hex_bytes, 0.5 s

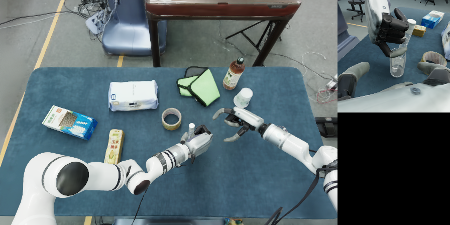R 184 712 248, -86 40 -32, -35 -1 94, 80, tips -6 81 139, -10 149 145, -19 82 91, -37 86 78, -52 84 64. L 76 748 240, -20 68 71, 97 3 25, 19, tips -30 95 114, -26 113 152, -7 82 92, 3 93 75, 22 93 73. Camera 895, -1 91 40, 100 1 0

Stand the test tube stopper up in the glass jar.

8008008008008008002A180080080080080080080080080080080080080080080083F82680A7EC81F7DEFFF800800800800800800800800800800800800800800800
